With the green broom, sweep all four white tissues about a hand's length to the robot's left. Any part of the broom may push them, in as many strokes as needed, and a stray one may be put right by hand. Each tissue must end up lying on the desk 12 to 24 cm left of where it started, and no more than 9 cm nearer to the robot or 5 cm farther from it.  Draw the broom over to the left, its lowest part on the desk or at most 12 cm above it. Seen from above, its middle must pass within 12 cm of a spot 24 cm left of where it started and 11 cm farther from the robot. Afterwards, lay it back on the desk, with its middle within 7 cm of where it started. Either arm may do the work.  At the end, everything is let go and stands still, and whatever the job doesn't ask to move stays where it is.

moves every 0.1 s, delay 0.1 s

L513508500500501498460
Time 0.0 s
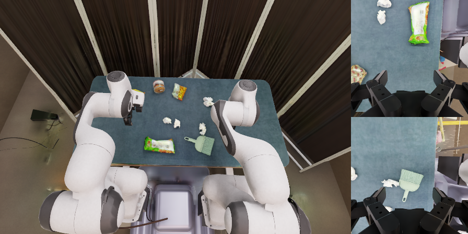C561 R575737372500600502495502400085e567653252 L449736379502600502496502400085e442654260

L525516501499502496460
L533522501499503495461
L531521503499503495470
L530519502499503495480
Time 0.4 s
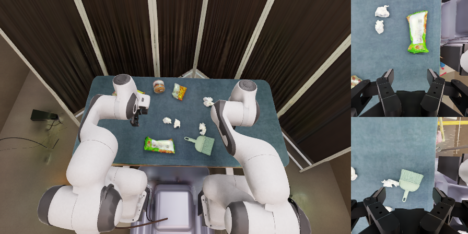C561 R575737372500600502495502400085e567653252 L459742379507600500493501400057e441652262

L531520501499503495489
L531521502499503495500
L531520502500503495500
L530519502499502495500
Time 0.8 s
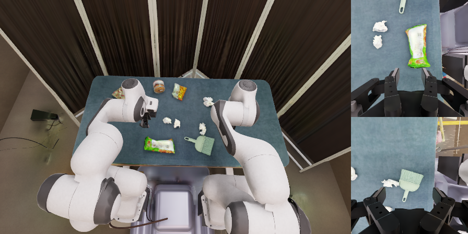C561 R575737372500600502495502400085e567653252 L471750379514599498489500401042e440650268

L531519501499502495500
L531520501499503495500
L531520502500503495500
L531520502499503495500
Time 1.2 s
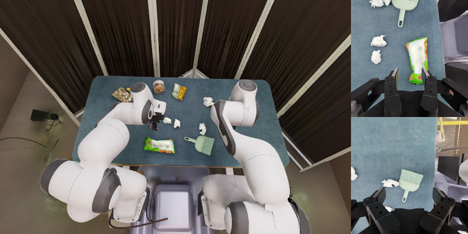C561 R575737372500600502495502400085e567653252 L484758379521598496485499401042e440647277

L531520502499503495500
L531520502499503495500
L531520502500503495500
L531519501499503495500
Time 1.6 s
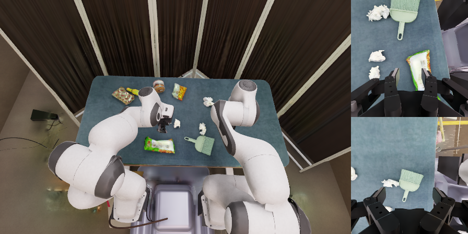C561 R575737372500600502495502400085e567653252 L496766379527596493480499402042e442645288

L531519502499502495500
L531519502499502495500
L531520502500503495500
L532520501499503495500
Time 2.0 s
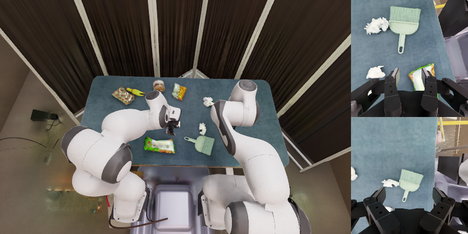C561 R575737372500600502495502400085e567653252 L508774379533594491477499403042e447645299

L523514502499502496500
L522514503499502496500
L526515502500502495500
L533521501500503495500
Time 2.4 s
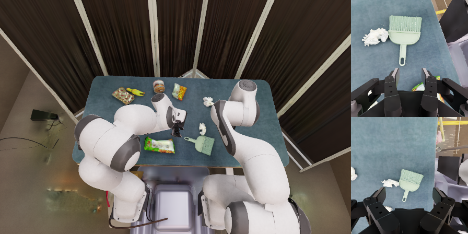C561 R575737372500600502495502400085e567653252 L518780379538592488473499404042e453646309

L532523501499503495500
L530521503499503495500
L529520503499502495500
L524523501500502496500
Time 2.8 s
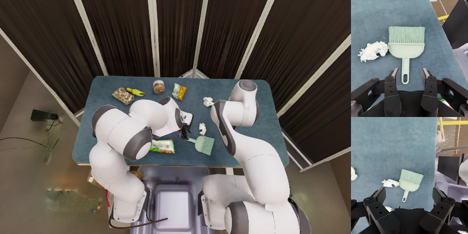C561 R575737372500600502495502400085e567653252 L531789379544589485469499405042e462650319

L517523501500501497500
L510520501500501498500
L507510501
L505508501
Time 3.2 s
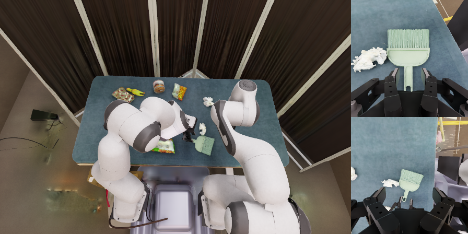C561 R575737372500600502495502400085e567653252 L537797379547587483467500406042e468655327

L502509501
L502513500
L502511501
L503507501
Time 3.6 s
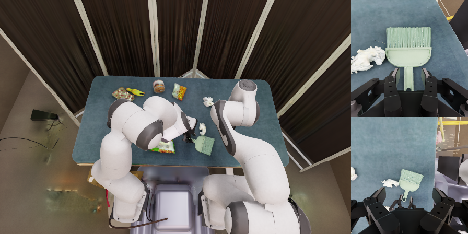C561 R575737372500600502495502400085e567653252 L538801379547587483467500406042e470657330

L502507501
L502508500
L502509500
L502505501
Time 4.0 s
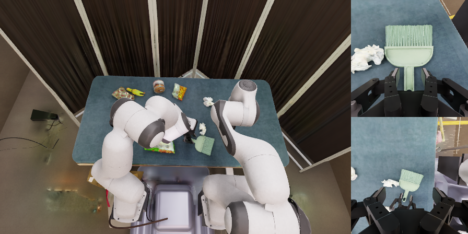C561 R575737372500600502495502400085e567653252 L538803379547587483467500406042e471658332

L501502501
hold
hold
hold
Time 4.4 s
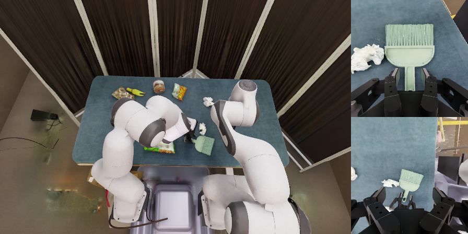C561 R575737372500600502495502400085e567653252 L538804379547587483467500406042e472659333

hold
L500503500
L500506500
L500507500
L501507501
L501506501
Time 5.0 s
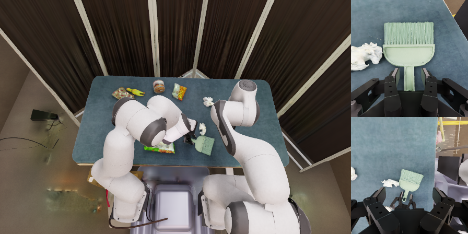C561 R575737372500600502495502400085e567653252 L538806379547587483467500406042e473660334

L501506500
L500505500
L500504501
L500504501
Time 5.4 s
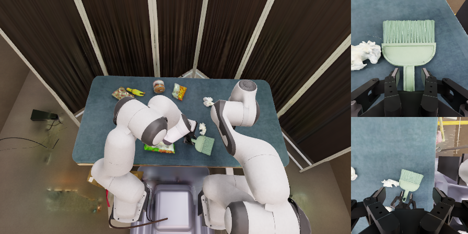C561 R575737372500600502495502400085e567653252 L538808379547587483467500406042e473661335

L501505501
L501505500
L501506500
L500500500
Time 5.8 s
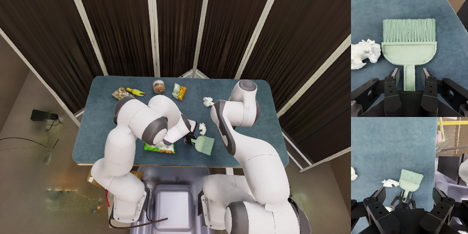C561 R575737372500600502495502400085e567653252 L538809379547587483467500406042e473661336

hold
hold
hold
L500499500500500500460
L500499500500500500460
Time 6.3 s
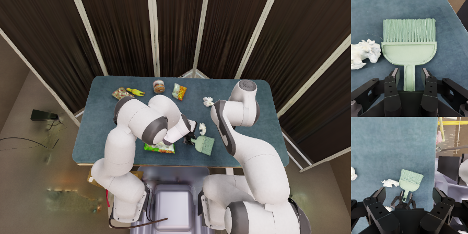C561 R575737372500600502495502400085e567653252 L538809379547587484467500406040e473661336

L500499499500500500462
L500500500500500500471
L500501500500500500479
L500501500500500500479
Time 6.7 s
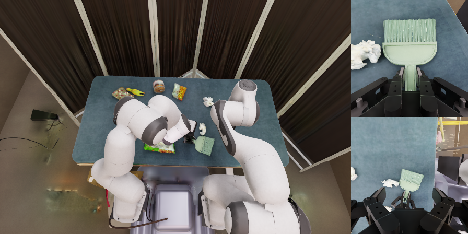C561 R575737372500600502495502400085e567653252 L538808379547587484467500406021e473660335

L501477500502500507479
L502452500504500514490
L507437503506500517490
L505444505504500517490
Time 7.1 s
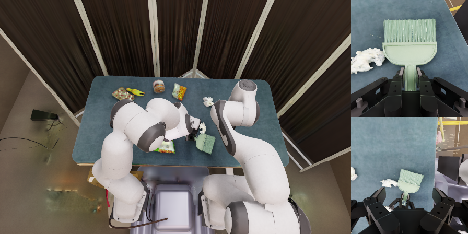C561 R575737372500600502495502400085e567653252 L540797379537592488467501406021e471656328

L501469518501496513490
L504480526500493507490
L508490530500493504490
L509495532499492505490
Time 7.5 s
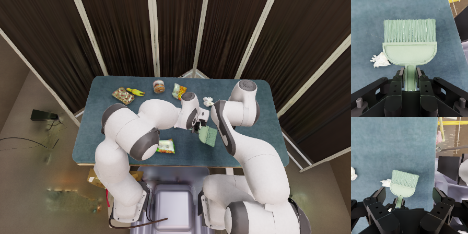C561 R575737372500600502495502400085e567653252 L543783387524597493473500404021e468652321

L512495535499492505490
L511494535500492505490
L511494533500492505490
L512495532500492505490
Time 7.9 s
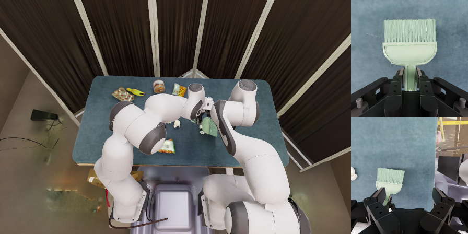C561 R575737372500600502495502400085e567653252 L548781400518598496485498401021e473657327

L512495533499492505490
L511494534499492506490
L512494534499492506490
L513494534500492505490
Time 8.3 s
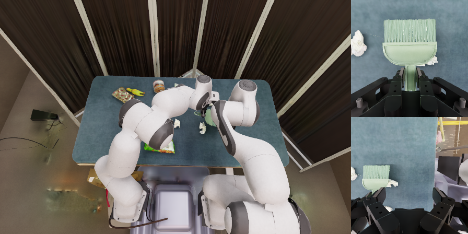C561 R575737372500600502495502400085e567653252 L553779414512599497497497400021e480663333

L513495533500492505490
L513494533500492505490
L514494533500492505490
L514494533500492505490
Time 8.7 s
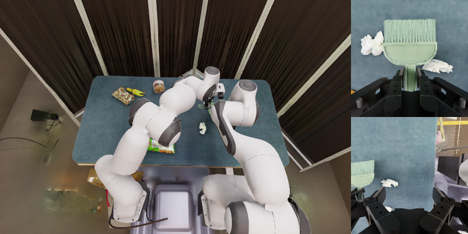C561 R575737372500600502495502400085e567653252 L560777429505600499511498401021e487674341

L512495530499493505490
L507495520499496503490
L506496516500496502490
L504496515500496502490
